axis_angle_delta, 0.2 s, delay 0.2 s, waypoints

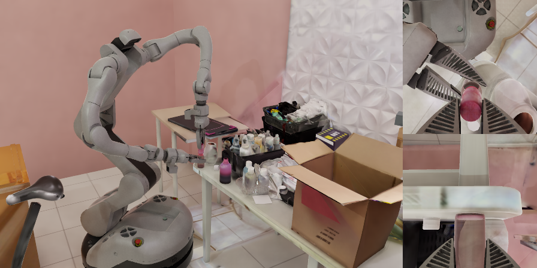R 363 139 47, 59 74 -31, -78 62 0, 42. L 361 134 137, 0 -1 -100, 3 100 -1, 31. Camera 1043 -1655 902, -33 88 -34, 94 35 0

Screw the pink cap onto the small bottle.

right position: -0.1 0.1 0.0; rotation: -0.86 -0.41 -0.30 0.4; gripper: 3.3
left position: 0.0 0.1 0.1; rotation: 0.01 -0.01 -1.00 9.3; gripper: 2.6
